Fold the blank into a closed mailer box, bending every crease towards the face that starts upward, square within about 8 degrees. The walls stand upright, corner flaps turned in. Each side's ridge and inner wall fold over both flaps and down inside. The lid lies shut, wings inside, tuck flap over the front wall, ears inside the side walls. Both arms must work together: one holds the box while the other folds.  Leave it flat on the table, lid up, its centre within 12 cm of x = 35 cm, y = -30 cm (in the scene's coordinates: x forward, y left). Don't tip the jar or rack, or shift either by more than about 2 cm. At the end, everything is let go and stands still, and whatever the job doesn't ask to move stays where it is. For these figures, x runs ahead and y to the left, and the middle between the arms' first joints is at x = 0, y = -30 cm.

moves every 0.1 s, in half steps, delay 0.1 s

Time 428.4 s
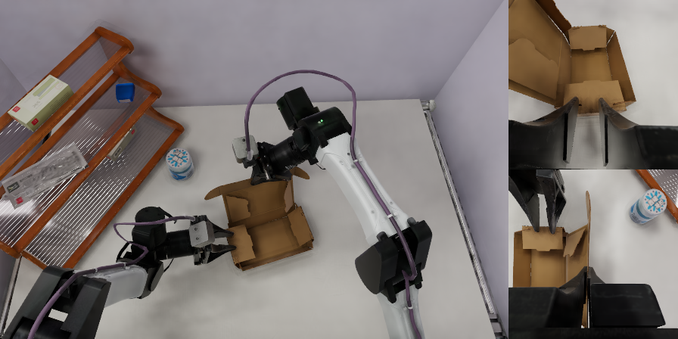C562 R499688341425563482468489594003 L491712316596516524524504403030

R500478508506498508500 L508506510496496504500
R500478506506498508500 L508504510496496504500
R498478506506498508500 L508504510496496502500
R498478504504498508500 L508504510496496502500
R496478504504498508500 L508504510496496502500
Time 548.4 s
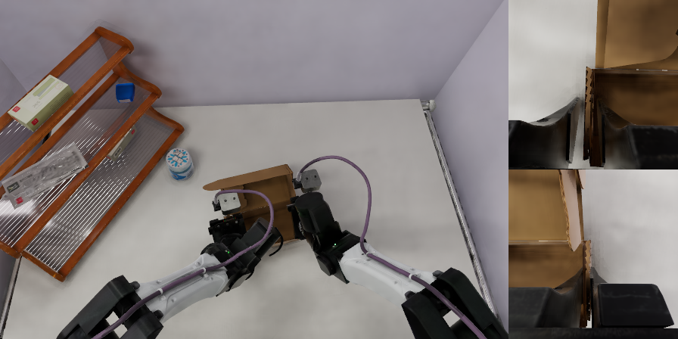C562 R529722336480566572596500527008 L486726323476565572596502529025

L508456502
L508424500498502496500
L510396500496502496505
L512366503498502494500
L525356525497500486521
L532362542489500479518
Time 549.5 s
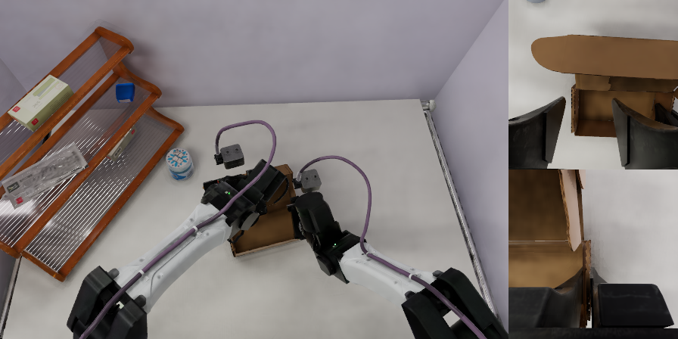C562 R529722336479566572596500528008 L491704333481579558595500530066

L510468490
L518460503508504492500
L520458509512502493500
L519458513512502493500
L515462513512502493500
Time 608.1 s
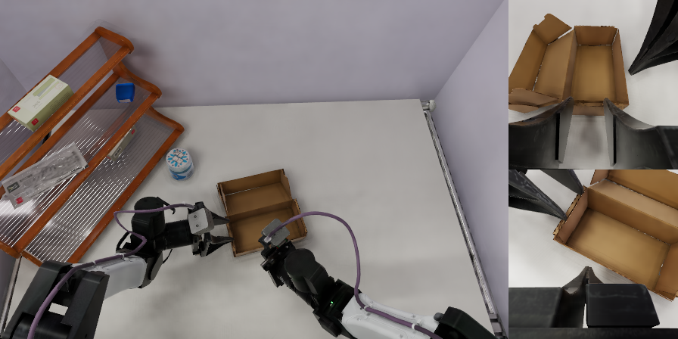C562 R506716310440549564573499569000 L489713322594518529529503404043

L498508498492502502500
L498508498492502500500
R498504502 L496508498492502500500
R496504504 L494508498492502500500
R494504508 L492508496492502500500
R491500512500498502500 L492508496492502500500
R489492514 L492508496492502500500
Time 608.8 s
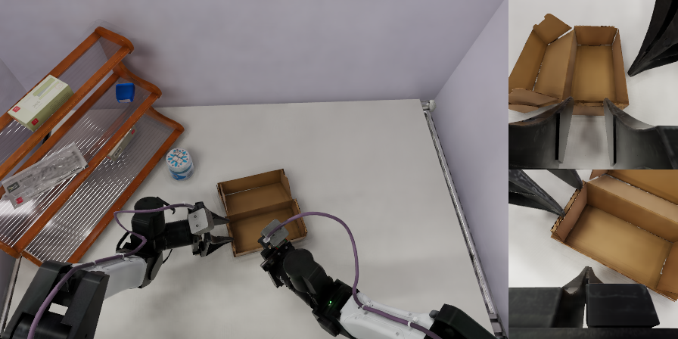C562 R507718310441551563573499569000 L489713322594518529529503404043

R487486515 L492508496492502500500
R487482517 L492508496492502500500
R487480521502498506500 L492508496492502500500
R487478523504500506500 L492508496492502502500
R485476525504500506500 L492508496492502502500
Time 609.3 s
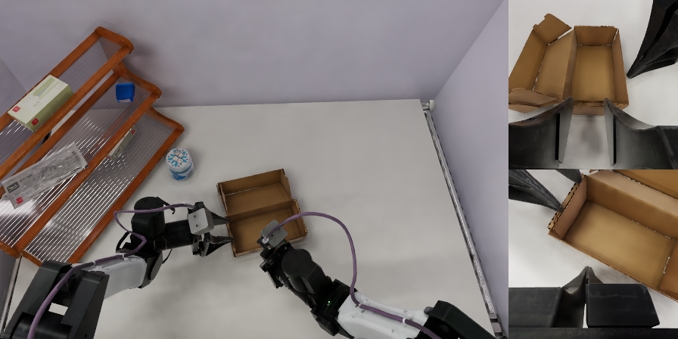C562 R507720309442552562573499569000 L489713322594518529529503404043

R483474523504498506500 L492508496492502500500
R483470523504498506500 L492508496492502500500
R483470523504498506500 L492508496492502502500
R485470521504498506500 L492508496492502502500
R485474519504498506500 L492508496492502502500
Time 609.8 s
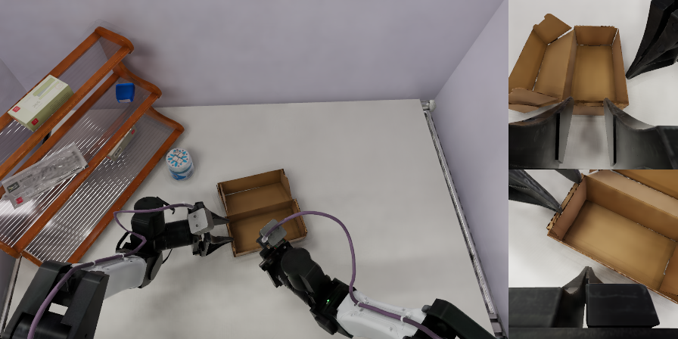C562 R506720310442552562573499569000 L489713322594518529529503404043

R489480516 L492508496492502502500
R494490506 L492508496492502502500
R498496500 L492508496492502502500
L492508496492502502500
L492508496492502502500
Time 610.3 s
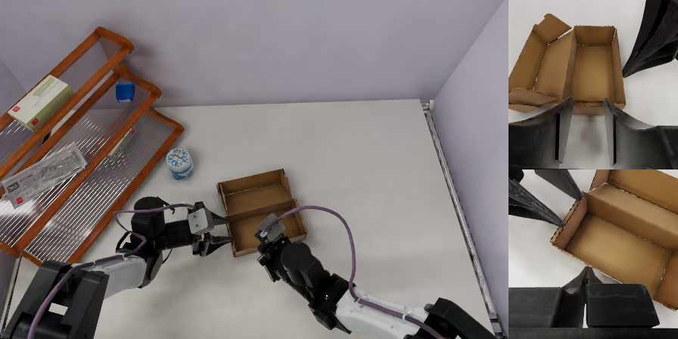C562 R504717312440549563572500569000 L489713322594518529529503404043

L492508496492502500500
L492508496492502502500
L492508496492502502500
L492508496492502502500
L492508496492502502500
R504496494 L492504496492502502500
R511494488 L494500496492502502500
R515494483 L494496496492502502500
R519494477 L494490496492502502500
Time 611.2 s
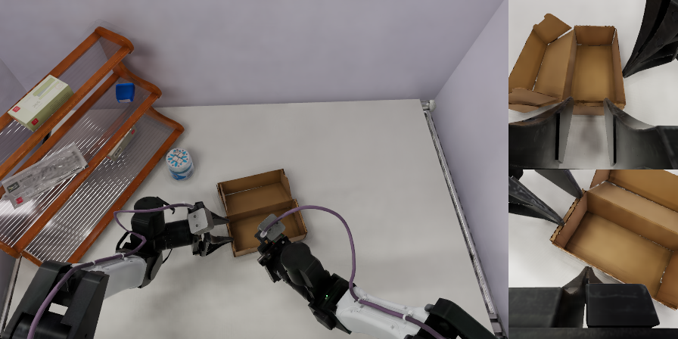C562 R505717312440550562572500570000 L489713322594518529529502404043

R545488486502492504500 L492478498492502500500
R568486495502482504500 L490466498494502500500
R574484503504478504500 L490458500
R574476507506472506500 L490446502
R562478495506462506500 L494436504
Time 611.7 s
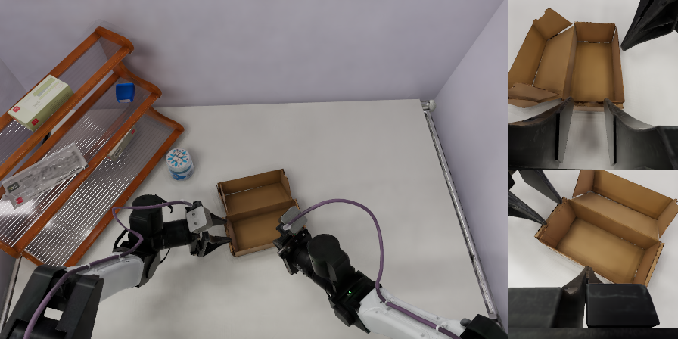C562 R514709316436544564571500571000 L487712322593521529530499405043

R553490482504458504500 L496430506502504496500
R552502496504456506500 L501428528506508504495
R544514506504450508500 L506424550511512515495
R532522507500452508500 L505424560515512517500
R529514521503450512500 L507432562517514521500
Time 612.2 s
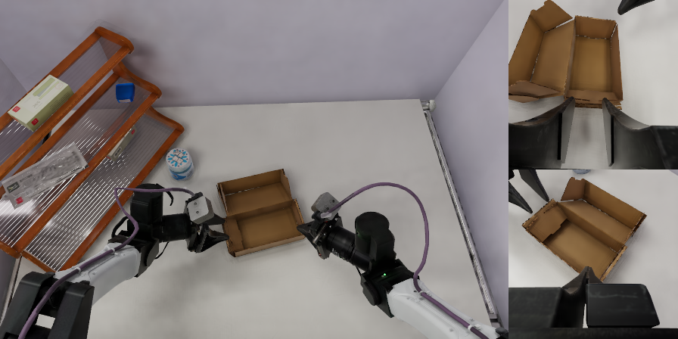C562 R526704322426537556560499580000 L486711322592528526530492405039

R525498529507448516500 L506452554509516524500
R519494525509450516500 L506464548507516522500
R501506512505458512500 L508460554507518526500
R478516495502466510500 L507456556507518528500
R460522490498470510500 L511448571509520532495
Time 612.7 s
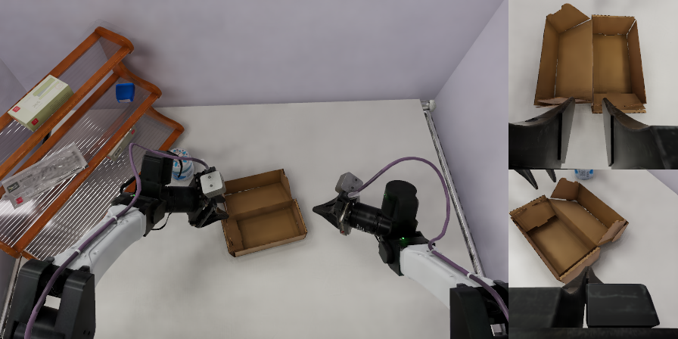C562 R536705333414529541542498591000 L486707335587545520524497403039

R462526498496476508500 L511446573508520534495
R462522506500478508500 L503470562499512524495
R463518510502480508500 L498496554487502513500
R470512503502484506500 L494516550480494503500
R478508495500486504500 L497516556478490497500
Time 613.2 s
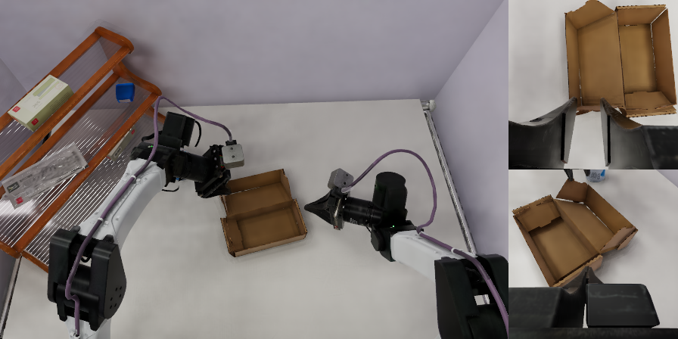C562 R532709336409527532533500594000 L487708348577562512519496402034

R483502487500490504500 L497502564482486493500
R485502485500490504500 L495486564486484489500
R485506483498492504500 L498480554488486489500
R485508483498492504500 L502468536495490488500
R487508485496492502500 L513462525501494488500
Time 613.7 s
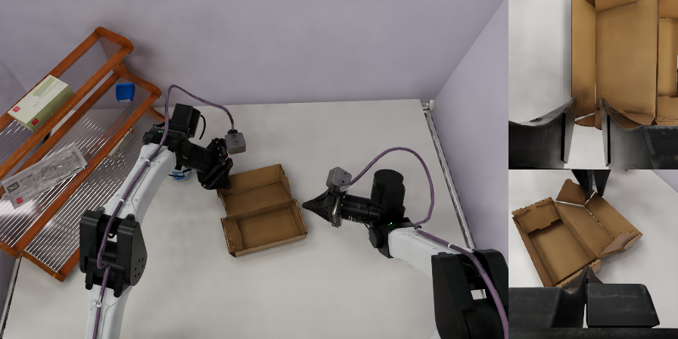C562 R531708337408525531532499595000 L486718357575566508525483405034

R491512488496494502500 L519454517507496488500
R496512490 L527452523511498486500
R500508494 L525452525513498487500
R502504496 L527456527515500487500
R502502496 L531458527517500487500
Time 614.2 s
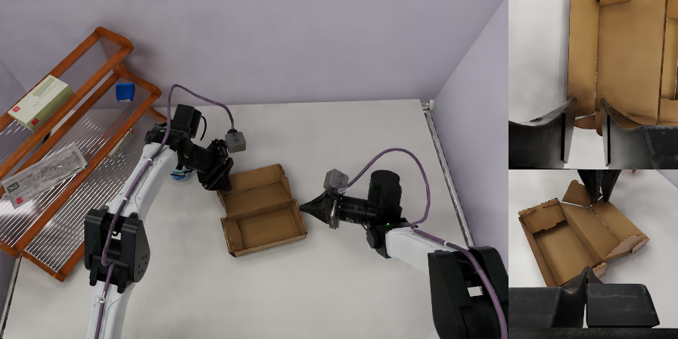C562 R529709335407524527528500596000 L486721356574567506529476407034

R502504498 L535460528517502487500
R502504498 L535464528517502487500
R502504498 L533466526515500487500
R502504498 L527462527515500487500
R502504498 L521458527517500487500
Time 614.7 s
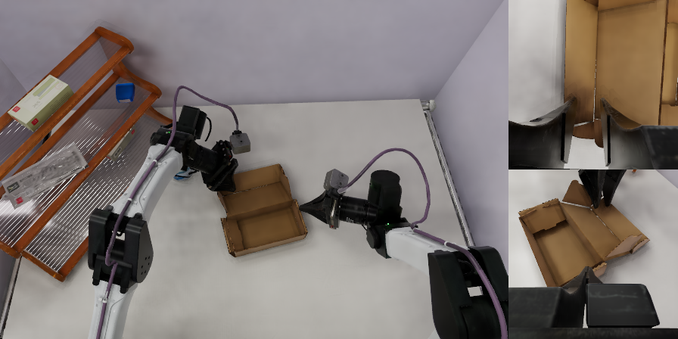C562 R529709335407524527528500596000 L489722357574567506529477407034

R502504498 L519456527515500487500
R502504498 L517456525515500487500
R502502498 L517454525515500487500
L517454525515500487500
L517456523515502489500
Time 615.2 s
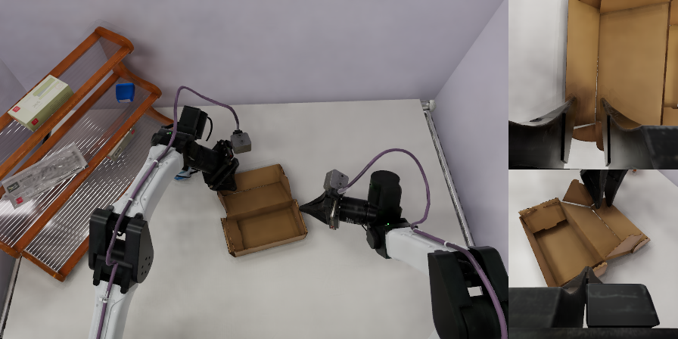C562 R529709335407524527528500596000 L489722357574566507529478407034

L515458517511502488500
L514460511508502490500
L512462509508502492500
L508470506506502494500
L504474504504502496500
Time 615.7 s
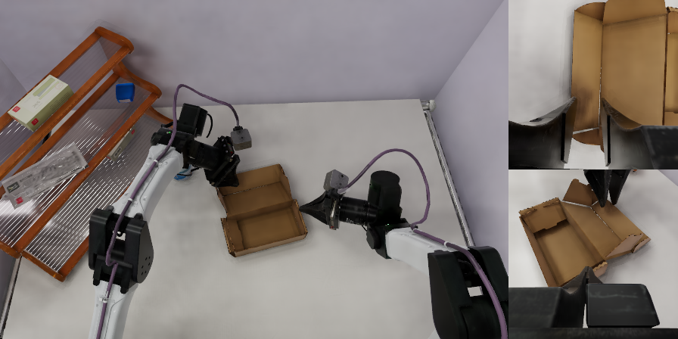C562 R529709335407524527528500596000 L491720360577564510529480406034

L502476502
L500486498
L496496494
L496500492
L496498494
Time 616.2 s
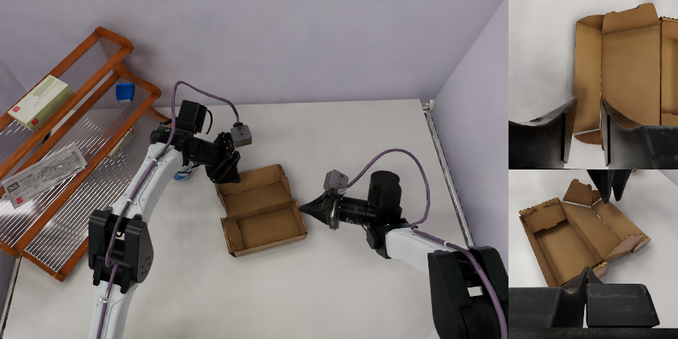C562 R529709335407524527528500596000 L492717361578562511528482406034

L496498494
L498498496
hold
hold
L498506498
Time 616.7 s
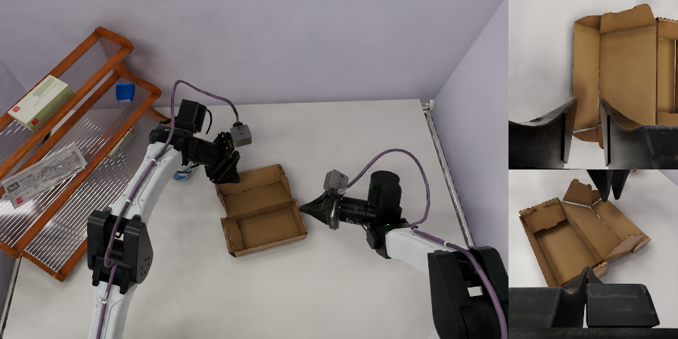C562 R529709335407524527528500596000 L492716360578562510528481406034

L498510498
L498510498
L498510498
R500506500 L494486492
R502510500502498500500 L493460486
R502512500 L489434479500500500507
R500512502 L489416477504500500507
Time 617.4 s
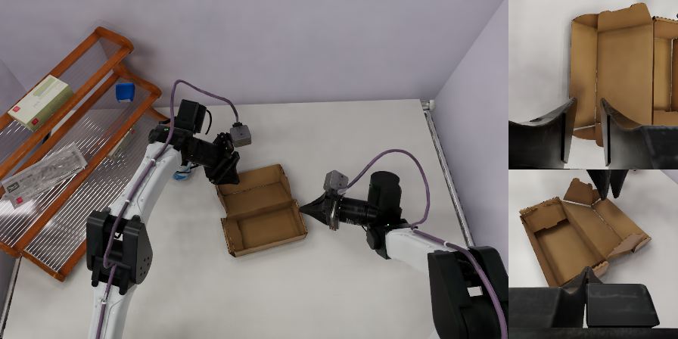C562 R529710335407524527528500596000 L491714359578562509528480406034

R498512502 L487428473506486504507
R498514500 L485450467506470508500
R500512502 L484474465503456514500
R498512502 L489478485511448515500
R498510502 L492478504515444515500
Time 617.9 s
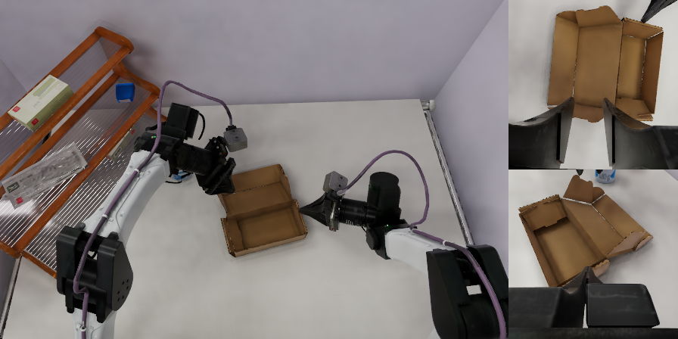C562 R529711334407525527527500596000 L488703347574565515537479409041

R498508502 L490482508515440515500
R500506504 L486482509515436517506
R498504504 L482482507515434517506
R498504504 L480480505515434517506
R498504504 L478478505515434515500
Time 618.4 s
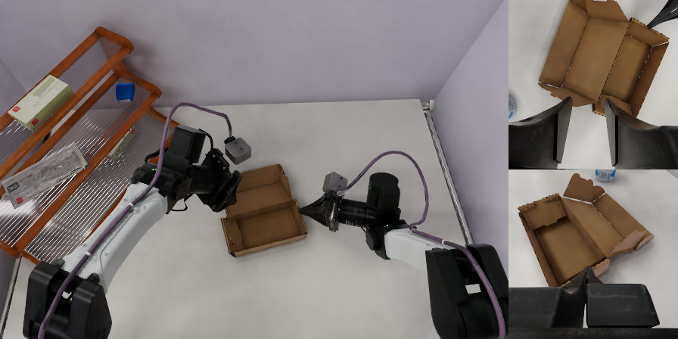C562 R529712334407525526527500596000 L488700339559572537562488423047

R498504504 L476478505515432515500
R500502502 L474480503513432515500
L482494503514430511500
R502504502 L488508503514430507500
L492520504514430503500
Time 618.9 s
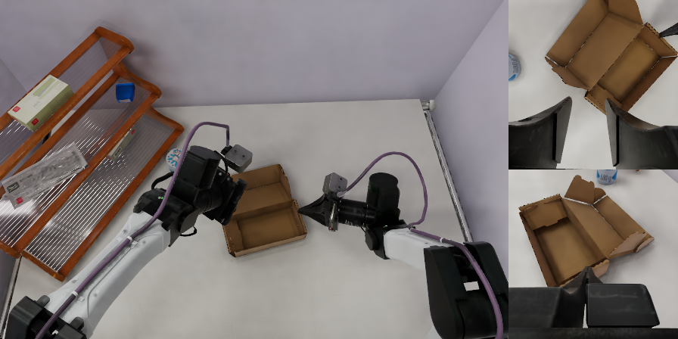C562 R529712334406524525526499597000 L487696332538574555583498445048

L494524506514428501500
L496518510516428499505
L498510510520428497505
L498508508520428497500
L496510506520426497500
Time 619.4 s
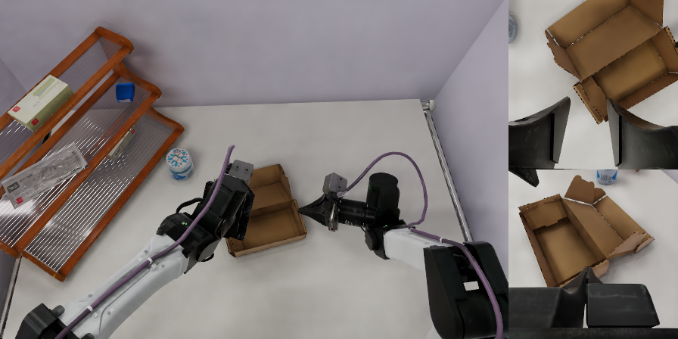C562 R529712335406523525526499597000 L489702326517574565596501473052

L492512506520430497500
L486520505518434499500
L482526505514442503500
L478530509510454506500
L480536509506460508500
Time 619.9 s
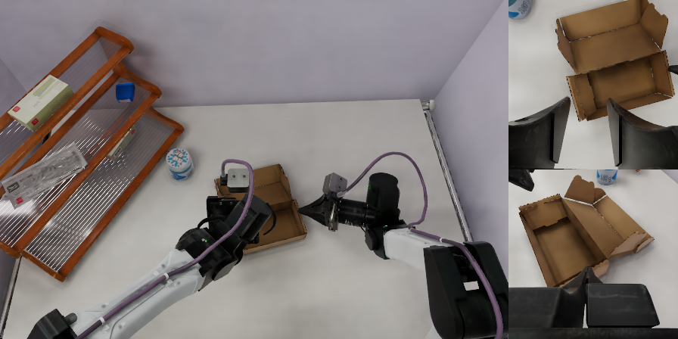C562 R529712335406523525526499597000 L492701323501569573600497502052

L482536507506462510500
L486532505506462508500
L492526506508462508500
L493518512510464506500
L493510522512470507500
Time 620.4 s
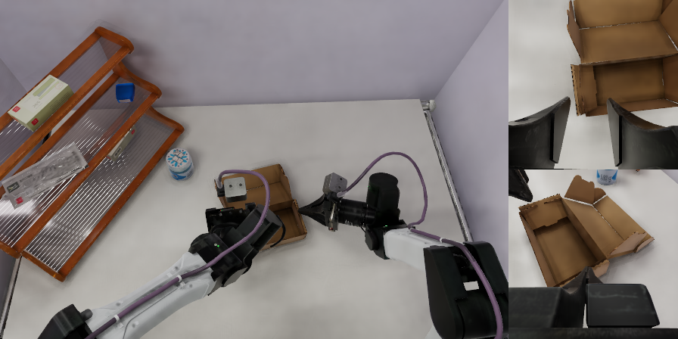C562 R529712335406523525526499597000 L491705319489570571599498517052

L489508524512478509500
L487506525512482511500
L491506526510486510500
L491506526510486510500
L493506522510490508500
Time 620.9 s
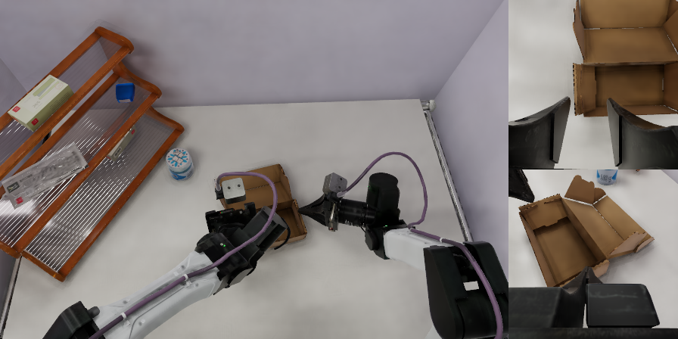C562 R529712335406523525526499597000 L491706319485569571597498523052

L489504514508492508500
L492498510506496504500
L496496506
L500498504
hold
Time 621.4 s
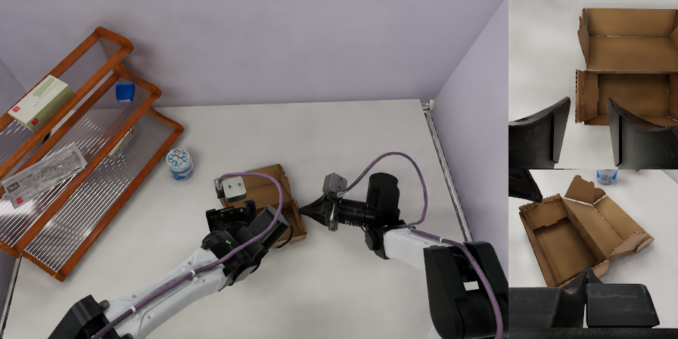C562 R529712335406523525526499597000 L490707322479566572596501528052

L504500502
L504500502
hold
hold
hold
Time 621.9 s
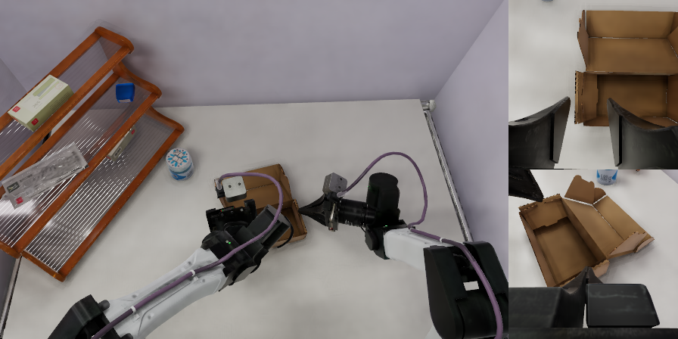C562 R529712335406523525526499597000 L490706322479565573596500528052

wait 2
L498514502500500502500
L494524506
L492534510
L486544507500498506500
L484552503498500506500
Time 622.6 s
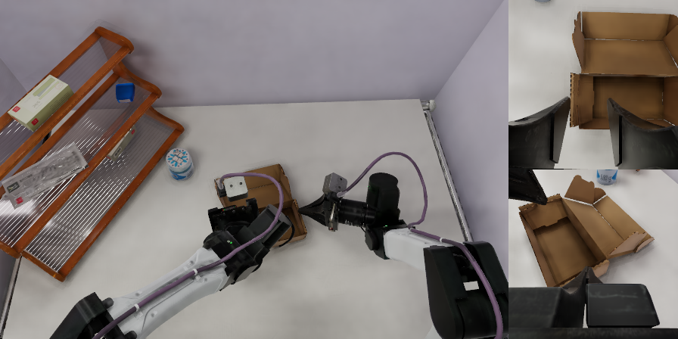C562 R529712335406523525526499597000 L491708324480564574596499527052

L480556503496498508500
L480554503498498506500
L482550503
L482550501
L482560497496500504500
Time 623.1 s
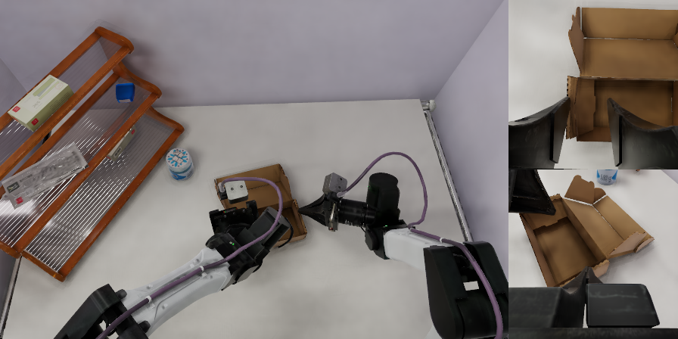C562 R529712335406523525526499597000 L491713325478563575596499528053

L482564493492502504500
L484564489488502505496
L483566485484502505500
L483566483482500507490
L487566483482500505493
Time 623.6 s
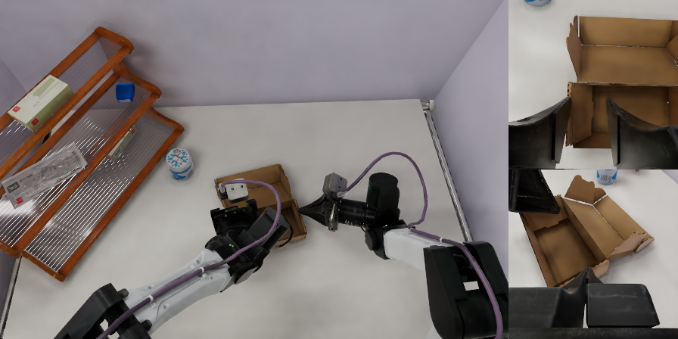C562 R529712335406523525526499597000 L491713327479559578596497528049

L487568483482502505490
L489568481482502505495
L487568481482502505492
L485568479480502507495
L483568477480502507489
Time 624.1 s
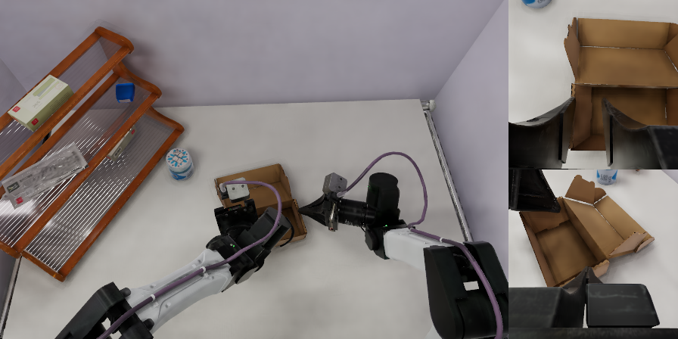C562 R529712335406523525526499597000 L492713328478558579596497529036

L481568475478502505492
L479568475478502505488
L479568473478504503492
L477568471478504503490
L477568469478504503494
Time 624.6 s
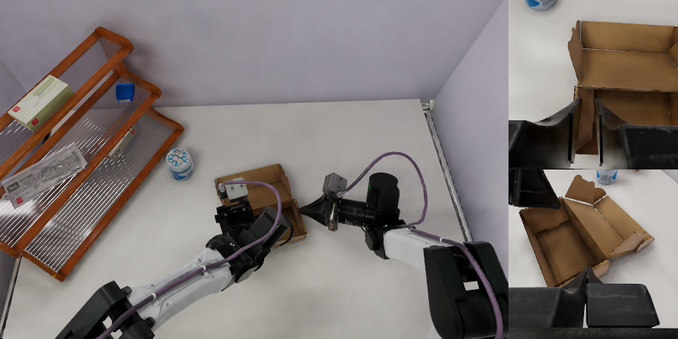C562 R529712335406523525526499597000 L490713329477557579595498530020

L477570467476504505491
L477554471482504505494
L479534477486502503493
L477528479488502503500
L477526481488500503500
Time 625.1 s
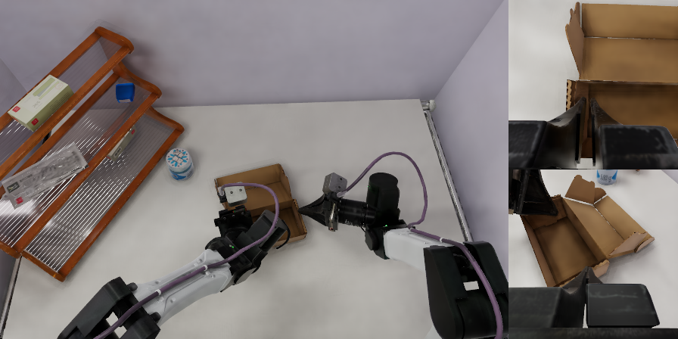C562 R529712335406523525526499597000 L490719327478561576596499528007

L479522481490500504500
L479522481490500504500
L479522481490500504500
L479522481490500504500
L479520481490500504500
L477518483490500506500
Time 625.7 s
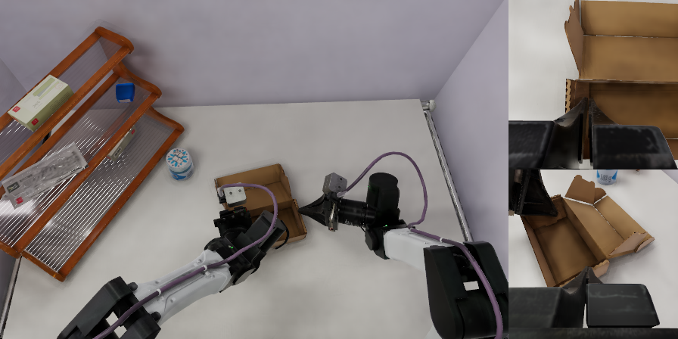C562 R529712335406523525526499597000 L490720327479562576596498528004

L477516483490500506500
L477514483492500508500
L477514483492500508500
L477514483492500510500
L477514483492500510500
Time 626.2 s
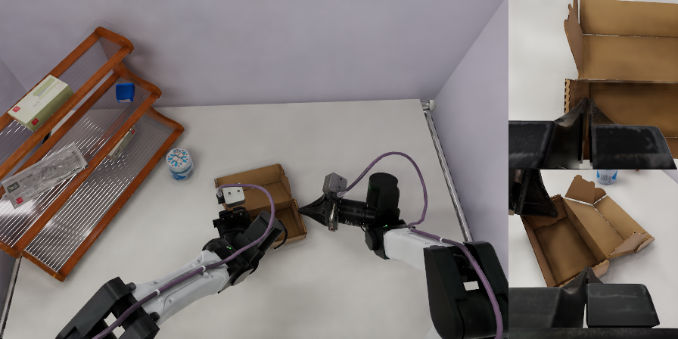C562 R529712335406523525526499597000 L490720327481562576596496528004

L477514483492500510500
L490504494492500510500
L504494502492500510500
L506486500490500510500
L506478500492498508500
L508470500
L512464501
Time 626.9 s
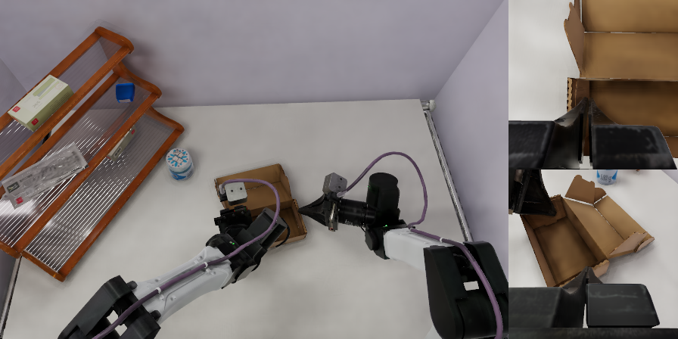C562 R529712335406523525526499597000 L490720326478565573596502527004

L512456501
L514448499
L514440499506500498505
L514432499506500496505
L506434498508500496540
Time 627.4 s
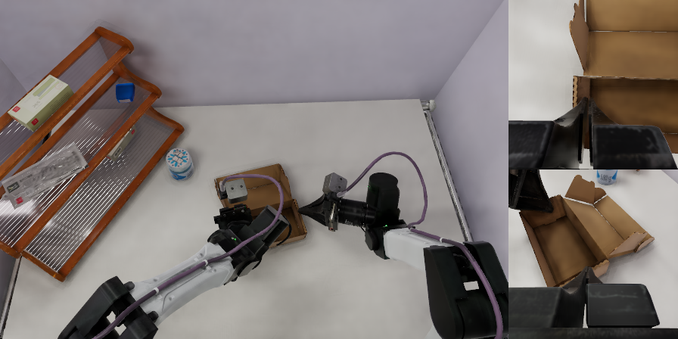C562 R529712335406523525526499597000 L489718325476567570596505528006

L500436496508500496538
L498442498510500496527
L490456498508500498522
L488466499508500498520
R496496500 L490472502508500500514
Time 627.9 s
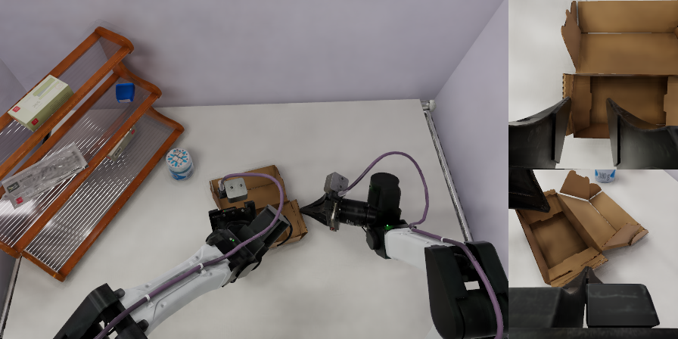C562 R530712335407524526527500596000 L489714323477567571596503528057

R496496500 L496468506508500498500
R496496500 L504464508510500496500
R496498500 L506464508510500496500
R496496500 L504464508510500496500
R496498500 L504464508510500496500
R496496500 L504466508510500496500
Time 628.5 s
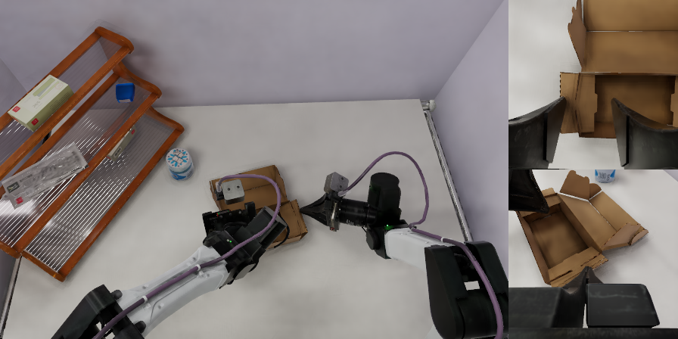C562 R530712335407524526527500596000 L488713323477567570596504528064

R496498500 L504474508508500498500
R498496500 L504486506
L504496506
R498498500 L506500504
L506500504
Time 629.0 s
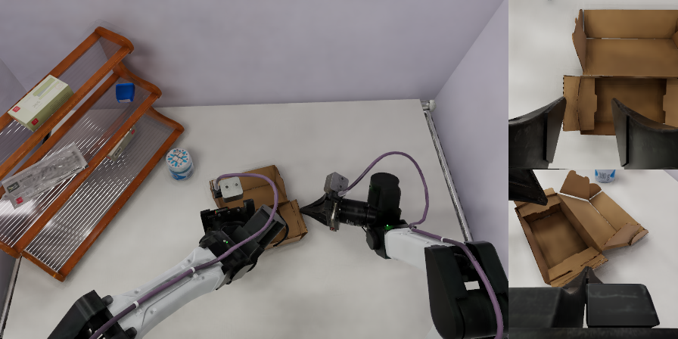C562 R530712335407524526527500596000 L487710323477565572596502528064

L506500504
L504500504
L504502504
L504502502
L504502502
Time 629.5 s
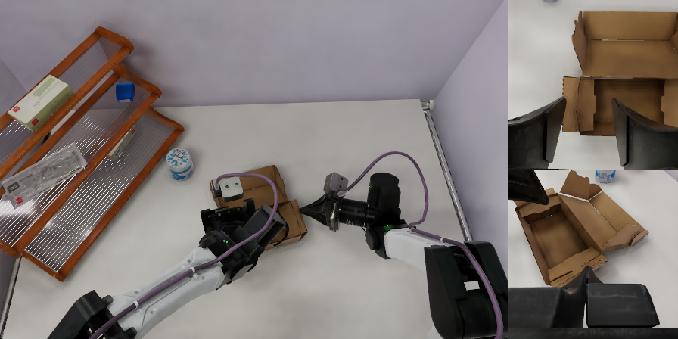C562 R530712335406524526527500596000 L488709324477565573596502528064

hold
hold
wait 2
L502504500
L500506498
L500506498
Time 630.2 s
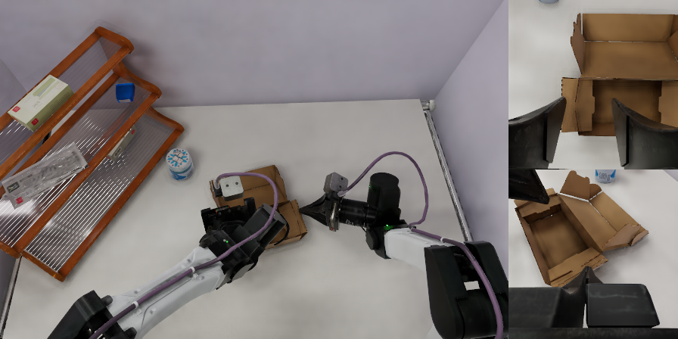C562 R530712335406524526527500596000 L488709324478564573596501528064

L498506498
L498504498
L498504498
L498502498
hold
L494502498500500500506
L488502495500500500506
L482502493500500500510
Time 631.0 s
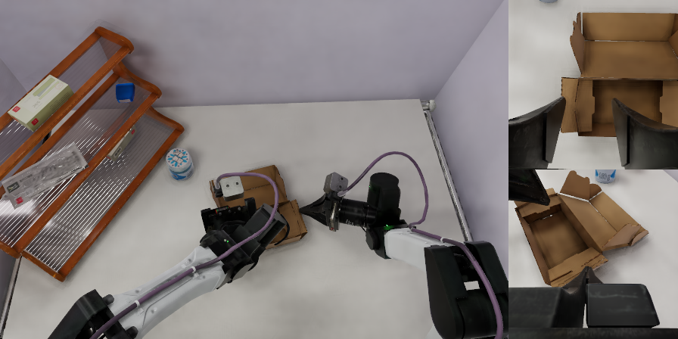C562 R530712335406524526527500596000 L488709324477564573596502528067

L478502489500500502506
L473502487500500502509
L470496489500500500506
L474488493
L480480497
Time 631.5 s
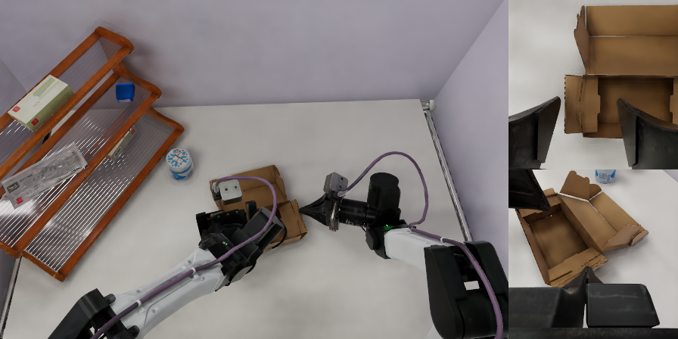C562 R530712335406524526527499596000 L486712323476565572596504528079

L488490499
L490506498
L490516498
L488520497
L490518500
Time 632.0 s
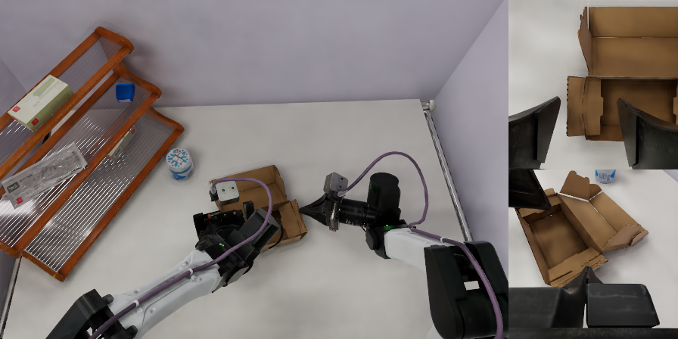C562 R530712335406524526527499596000 L485713323476564573596503528080

L490516498
L492520498
L490524496
L490530496
L488534495
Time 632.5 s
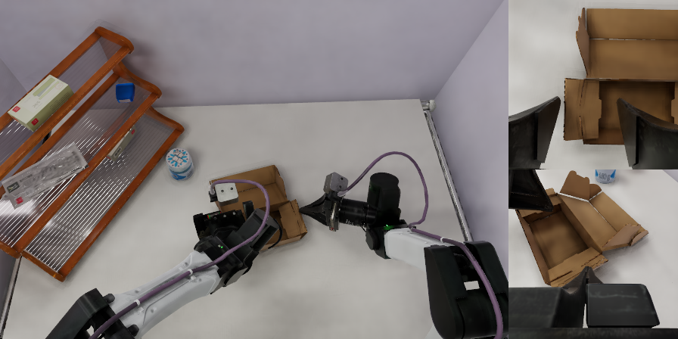C562 R530712335406524526527499596000 L485714324478563574596500528080

L488530493
L486524493
L488518493
L488518493
L486518491
